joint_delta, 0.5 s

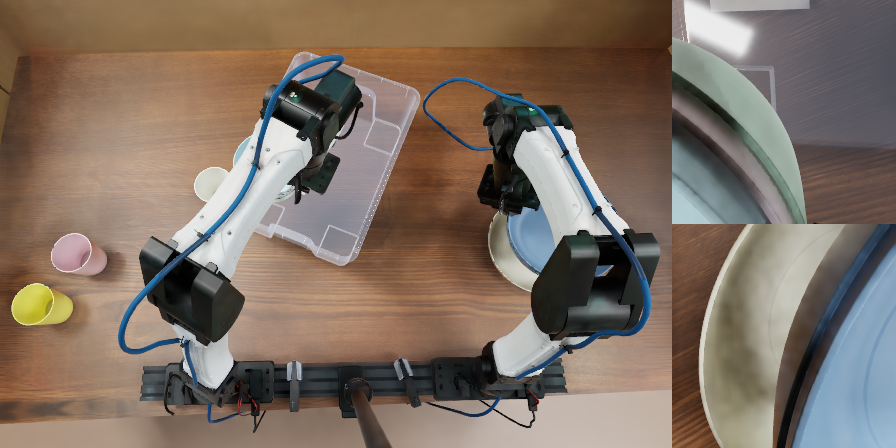R joints 2 104 83 -78 18 27, 294 -297 124, -17 -30 -94, -42 -84 35, 6. L joints -32 112 111 -88 -12 -6, 333 90 196, 11 16 -98, -40 -90 -19, 10. Camera 28 29 898, 30 0 -95, -2 -100 0

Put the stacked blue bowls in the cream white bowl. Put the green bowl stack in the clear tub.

R518514437571495517494 L502504373613502501490
